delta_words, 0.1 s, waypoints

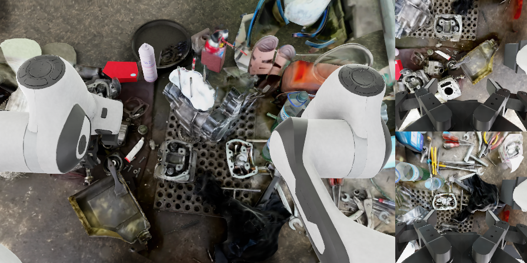R 268 742 272, 2 100 1, -1 1 -100, 85. L -225 731 282, -1 100 4, -6 4 -100, 85. Camera 1182, 2 92 40, 100 -2 0

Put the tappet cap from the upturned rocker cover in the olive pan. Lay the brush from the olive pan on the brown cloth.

R left 5 down 19 away 6 close 35 L left 4 down 18 away 3 close 40
